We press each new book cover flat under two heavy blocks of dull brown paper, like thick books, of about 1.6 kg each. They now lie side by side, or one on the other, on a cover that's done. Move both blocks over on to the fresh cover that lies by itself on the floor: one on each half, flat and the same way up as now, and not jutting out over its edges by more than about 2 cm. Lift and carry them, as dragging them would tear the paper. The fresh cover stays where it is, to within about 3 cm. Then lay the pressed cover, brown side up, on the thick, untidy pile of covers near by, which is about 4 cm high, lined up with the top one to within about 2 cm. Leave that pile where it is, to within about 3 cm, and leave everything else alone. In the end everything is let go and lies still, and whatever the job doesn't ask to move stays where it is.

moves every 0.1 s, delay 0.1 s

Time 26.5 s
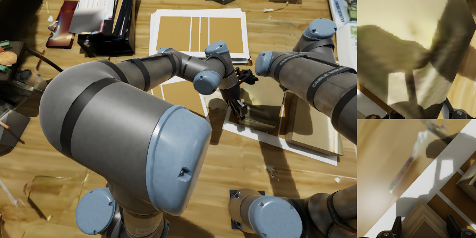C570 R619680358514599500541494409061 L566679318543577454532439427048

R496494498499499501527 L499493503500500500528
R498487498499500500519 L495489506500500500512
R496471499500500500511 L488478513
R494457500 L482467519
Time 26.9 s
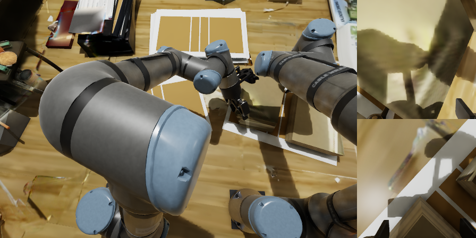C570 R618680357514599499541493409088 L566677319544577454531439427078

R493447501 L477459524500500500510
R492441501 L473454527500500500510
R488446500500497500500 L468458524500498501510
R484453499500495501500 L463463520500496502510
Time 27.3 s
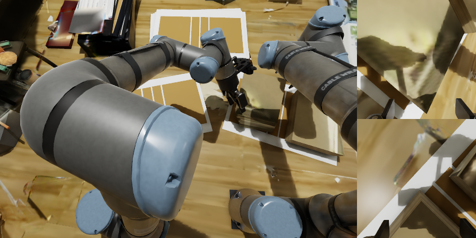C570 R616669357514599499541494409088 L561669324544577454531439427082

R471467496500489501500 L449474513501491505500
R460479494499485502500 L437483507501486508500
R445488492499479503500 L418491502502480511500
R435495490499474504500 L404496499502476513500
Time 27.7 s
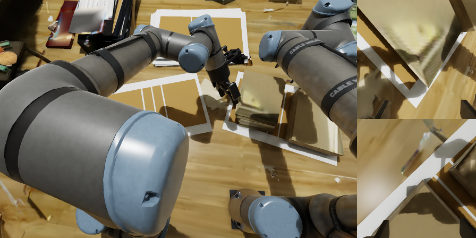C570 R610660357513599500548494412088 L550662328544579457538440429088

R427498488499470504500 L394499497502472515500
R422499488499468504500 L388500496502471516500
R419499488499467504500 L384501495502470516500
R418499487499467504500 L383501495503469516500
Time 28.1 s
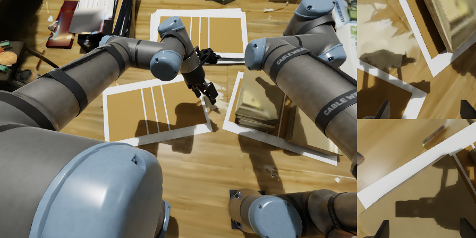C570 R593659354510600502567495426088 L526661328542585468559447439088

R418500487499467505500 L382501494503469517500
R417500487498467505500 L382502494503469517500
R417504487498467505500 L381504494502469517500
R417508487498467505500 L381507494502469517500
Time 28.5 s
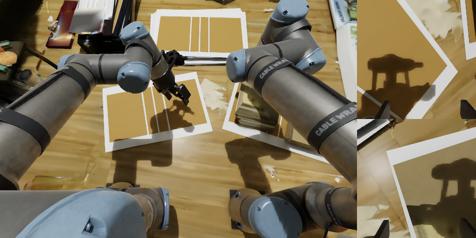C570 R573659351505600502585497447088 L497661327537591480579458456088

R417514487499466504500 L381512494502469517500
R417519487499466504500 L381516494502469517500
R417523487499466504500 L381518493503469517500
R417527487499466505500 L381520493503469517500
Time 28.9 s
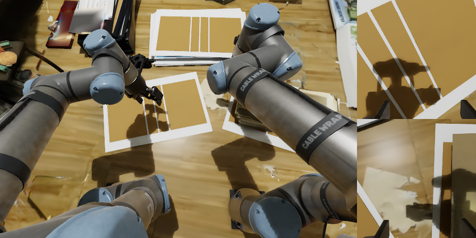C570 R553661348501600502596500473088 L468663326527596490593471478088

R419526487499467505500 L384519493503469516500
R421524487499468505500 L386518493502470516500
R431519489499472504500 L400514494502474514500
R441514490499476503500 L414510494501477512500
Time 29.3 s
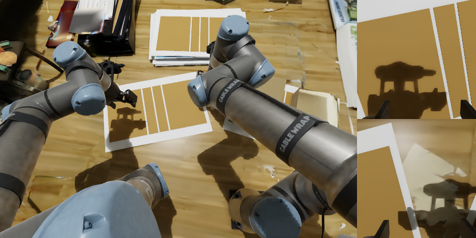C570 R533667345496600501600504500088 L440668325515599498599485502088

R457509493499483502500 L437506495501483509500
R470505496499488501500 L457504496501488506500
R482502498500493501500 L474502497500493503500
R490501499500496501500 L486502498500496502500
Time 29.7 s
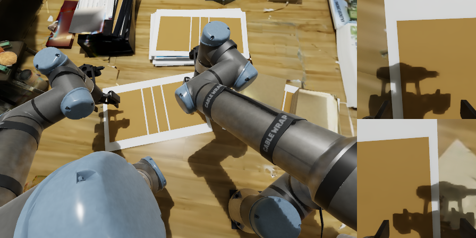C570 R521670343494600499598506516088 L423669324507600501598493517088

R495500500 L493501499
R498500500 L497501499
hold
hold
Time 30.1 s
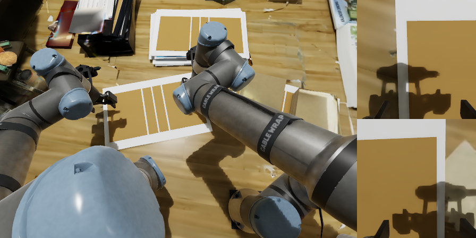C570 R520670343494600499598506519088 L421670323506600501598494519088

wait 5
R501504500 L500503500
R501507500 L500506500
R500514500 L500514500
R500521500 L500521500
R500527500 L500528500
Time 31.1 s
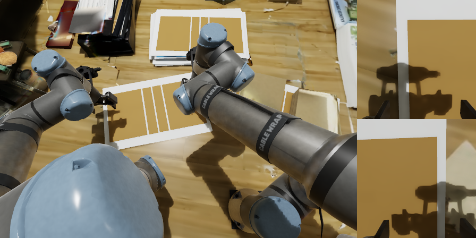C570 R519672343494600499598507519088 L421671323506600501598494520088

R500532500 L500533500
R500535500 L500535500
R500536500 L500537500
R500535500 L500535500
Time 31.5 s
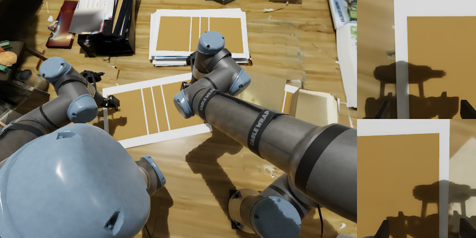C570 R519679343494600499598507519088 L421679323506600501598494520088

R500533500 L500533500
R500528500 L500529500
R500525500 L500525500
R500519500 L500519500
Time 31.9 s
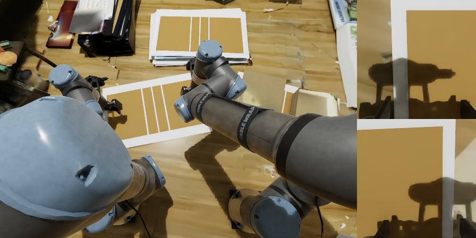C570 R519687343494600499598507519088 L420687323506600501598494520088

R500515500 L500515500
R500510500 L500510500
R500506500 L500507500
R500504500 L500504500
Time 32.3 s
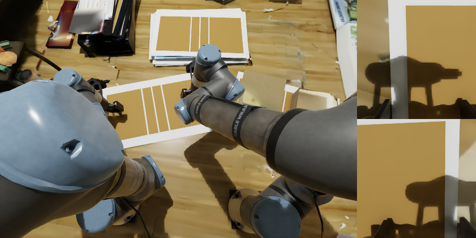C570 R519691343494600499598507519088 L420691323506600501598494520088

L500502500
hold
hold
hold
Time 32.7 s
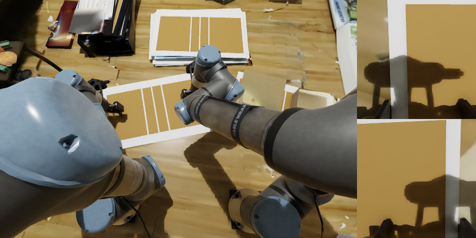C570 R519691343493600499598507519088 L421691323506600501598494520088

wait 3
L501499500
L502499501
L503499501
L504499501
L505499501
L505499502
L504499501
R500500499 L504500501
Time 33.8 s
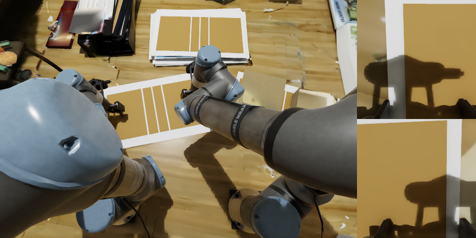C570 R519691343493600499598507519088 L422691323506600501598494520088

R499499499 L503500501
L503500501
R499499499 L502500501
R498499499 L503500501
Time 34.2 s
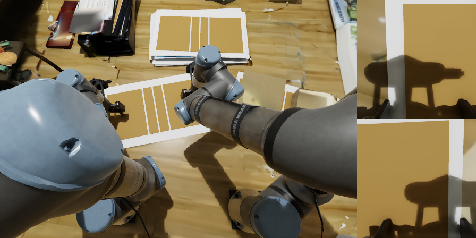C570 R520691343494600499598506519088 L422691323506600501598494520088

R498499499 L503500500
R498499499 L502500500
R498499498 L502500500
R498499498 L502500500
R498499498 L502500500
R498499498 L502500500
R498499499 L502500500
R498499499 L502500500
R498499499 L502500500
R498499499 L502500500
R498499499 L502500500
R498499499 L502500500
R498499499 L502500500
R497497499 L503499500
R496495499 L504497500
R496489499 L504492500
R495484500 L504487500
R494476501 L504480500
R494470501 L504474500
R494464501 L504469500
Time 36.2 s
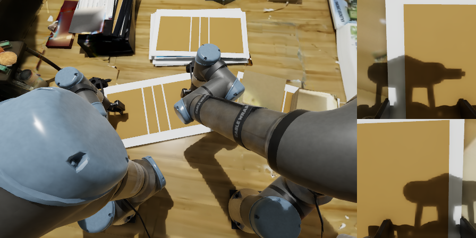C570 R520689343495600499598506519088 L422688323505600501598495520088

R494460501 L504464500
R495457501 L504461500
R495455500 L504459500
R495456500 L504460500
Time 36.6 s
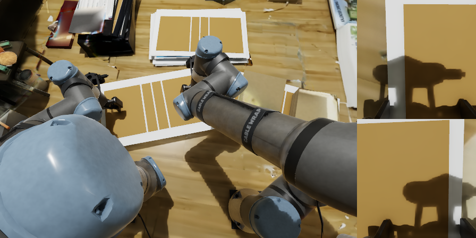C570 R520681343495600499598505519088 L422680323505600501598495520088

R495458500 L504462500
R495464500 L504468500
R495469500 L504473500
R495477500 L504482500
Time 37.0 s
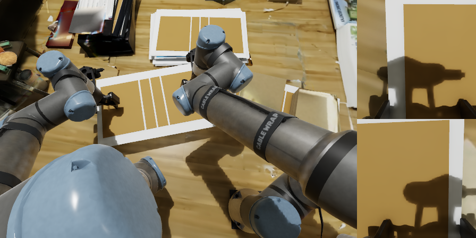C570 R520672343495600499598506519088 L422671323505600501598495520088

R495484500 L504489500
R495489500 L503494500
R494492500 L503497501
R494494500 L503498501
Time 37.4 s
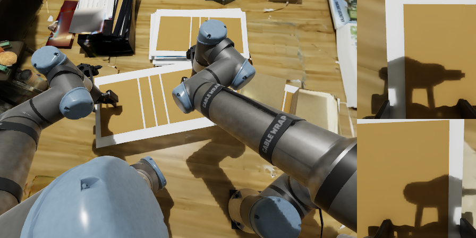C570 R520669343495600499598505519088 L422668323505600501598495520088

R494495500 L503499501
R495495500 L504499500
R495496500 L504500500
R495496500 L504500500
R495496500 L504500500
R495496500 L504500500
R495496500 L504500500
R495496500 L504500500
R495496500 L504500500
R495496500 L504500500
R495496500 L504500500
R496496500 L505500501
R501496501 L509500503
R505496501500500501500 L513500504500501499500
R514496503500501501500 L522500509500502499500
R523496504500502501500 L530501513500503499500
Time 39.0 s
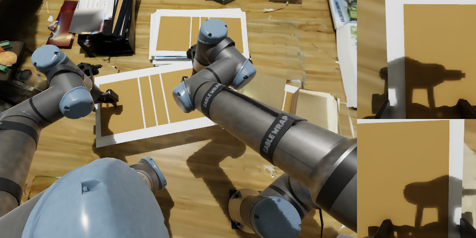C570 R521668343495600499598505519088 L423667324505600501598495520088

R534496508500503501500 L541501521500504499500
R543497511500504501500 L549500528501505499500
R551497518500505501500 L557500538501506499500
R556497524500506501500 L562500546501506499500
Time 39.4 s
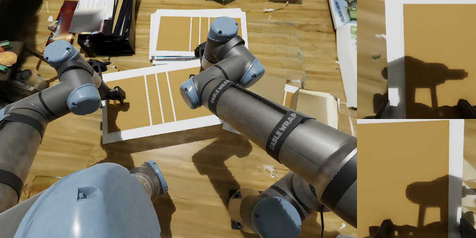C570 R529668345495600499599505516088 L431667328505600501598495517088

R557497532500506501500 L564500555500507499500
R557497539500506501500 L564500562500507499500
R554497546500506501500 L561500568500507499500
R551497551500506501500 L559500573500507499500
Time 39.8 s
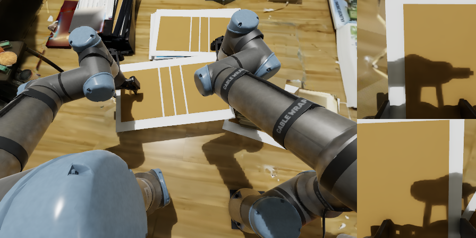C570 R543668352495600499599505511088 L444667341505600501599495512088

R546497556500506501500 L555500577500506499500
R542498559500506501500 L551500580500506499500
R537498562500506501500 L547500582500506499500
R534498565500505501500 L544500583500506499500
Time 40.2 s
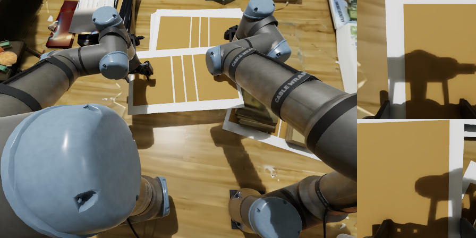C570 R555668365495600499600505505088 L456667359505600500600495507088

R530498567500505501500 L541501584500506499500
R527498569500505501500 L538501585500506499500
R523498571500504501500 L535501586500505499500
R520498572500504501500 L533501587500505499500
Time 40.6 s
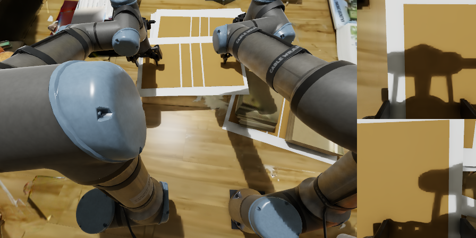C570 R564668381495600499600505501088 L464667380505600500600495502088

R517497574500504501500 L530501587500505499500
R515497574500503501500 L528501587500505499500
R512497575501503501500 L526501586500504499500
R510497576501503501500 L525501586500504499500
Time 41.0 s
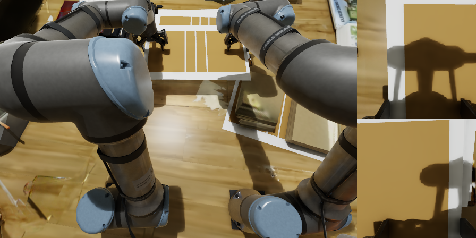C570 R569668399495600500600505497088 L470667401505600500600495499088

R508498576 L523501584500504499500
R507499576500502501500 L522501583500503499500
R504501571 L520504576500503499500
R503504566 L519507570
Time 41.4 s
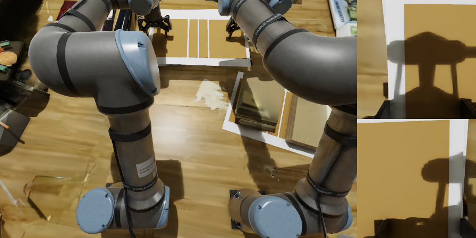C570 R573668417495600500600505494088 L473667422505600500600495496088

R500508557500501501500 L517511559
R499511548 L515514550
R497514537 L513517537
R496516528 L512519527
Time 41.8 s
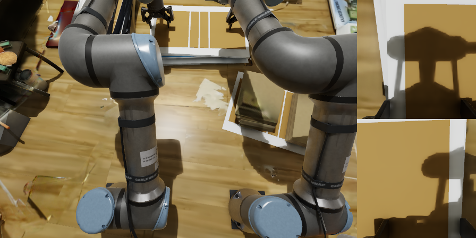C570 R574670432495600500600505493088 L475670437505600500600495495088

R495517519 L511521517
R494518512 L511521510
R493517507 L510520505
R493515504 L510519502
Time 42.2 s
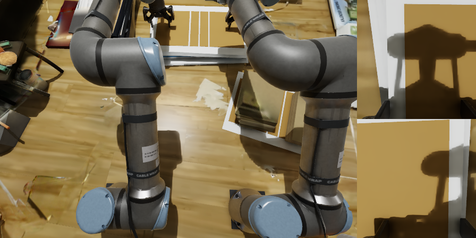C570 R575675437495600500600505493088 L475674443505600500600495495088

R493512502 L510515501
R493509501 L510513499
R494506500 L509509498
R494503500 L508506498
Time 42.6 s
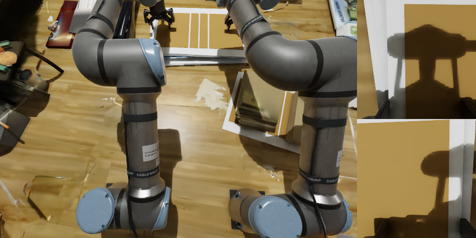C570 R575678437495600500600505493088 L475678444505600500600495495088

R498501500 L505504499
R501500500 L501503500
R504499500 L498502500
R508499499 L494502500
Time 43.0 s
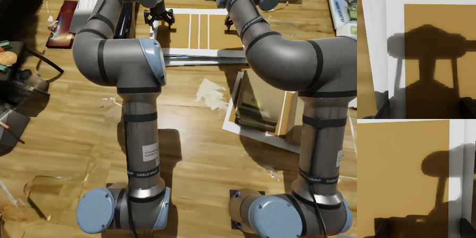C570 R575679437495600500600505493088 L476679443505600500600495495088

R510494499 L490496500
R512488499 L487491501
R511476499 L489478501
R508464500 L492465501
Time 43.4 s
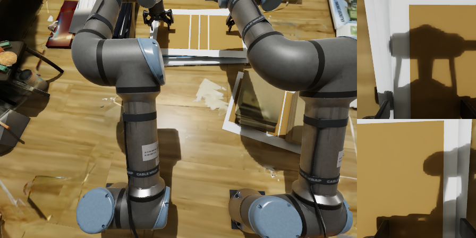C570 R577679437494600500600506493088 L474679443506600499600494494088

R505451500 L495453501
R502443500 L497445500
R501440500 L499443500
R500440500 L499442500
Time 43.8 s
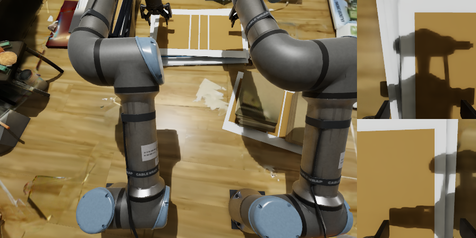C570 R579670437494600500600506493088 L472669444506600499600494494088

R500448500 L500451500
R500456500 L500459500
R500468500 L500471500
R500478500 L500481500
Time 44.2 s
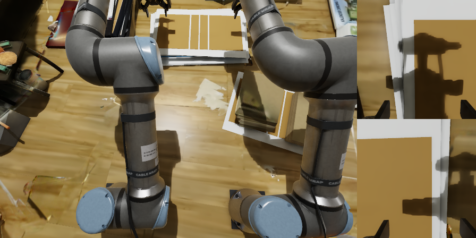C570 R579659437494600500600506493088 L472658444506600499600494494088

R500486500 L500489500
R500490500 L500494500
R500493500 L500496500
R500494500 L500497500
